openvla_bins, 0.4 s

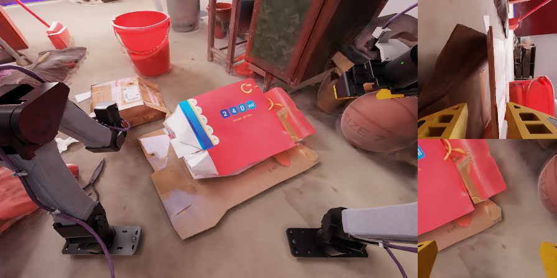R 377 -111 415, 2 22 98, 100 0 -2, 93. L -413 -94 684, -60 -41 69, -7 -83 -55, 32. Camera 566, 0 -64 -77

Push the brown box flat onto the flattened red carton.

128 128 128 128 128 128 255 124 145 112 119 158 172 119
